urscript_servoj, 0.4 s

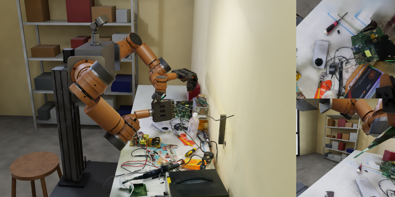R joints 133 -96 -7 62 -51 -77 15, 336 71 265, -35 94 1, -77 -29 57, 18, tips -97 -80 143, -90 -105 141, -59 -110 134, -37 -90 43, -19 -109 35. L joints -134 -88 -36 70 -131 122 -83, 528 345 257, 12 0 -99, 10 100 1, 62, tips -95 72 151, -111 136 155, -87 153 152, -37 90 42, -18 109 35. Camera 435 -1776 951, -10 93 -34, 99 11 0
servoj([2.3262, -1.6707, -0.1237, 1.0889, -0.8974, -1.3525, 0.2542]) # right
rq_move(225) # right
set_thumb([-0.097, -0.080, 0.143]) # right
set_index([-0.090, -0.105, 0.141]) # right
set_middle([-0.059, -0.110, 0.134]) # right
set_ring([-0.037, -0.090, 0.043]) # right
set_little([-0.019, -0.109, 0.035]) # right
servoj([-2.3425, -1.5418, -0.6241, 1.2164, -2.2898, 2.1273, -1.4513]) # left
rq_move(151) # left
set_thumb([-0.095, 0.072, 0.151]) # left
set_index([-0.111, 0.136, 0.155]) # left
set_middle([-0.087, 0.153, 0.152]) # left
set_ring([-0.037, 0.090, 0.042]) # left
set_little([-0.018, 0.109, 0.035]) # left

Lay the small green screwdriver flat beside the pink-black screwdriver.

servoj([2.1647, -1.7020, 0.2377, 1.2415, -0.5557, -1.0604, -0.1086]) # right
rq_move(227) # right
set_thumb([-0.096, -0.081, 0.142]) # right
set_index([-0.091, -0.105, 0.141]) # right
rq_move(152) # left
set_middle([-0.087, 0.154, 0.152]) # left
set_ring([-0.037, 0.091, 0.042]) # left
set_little([-0.019, 0.109, 0.034]) # left
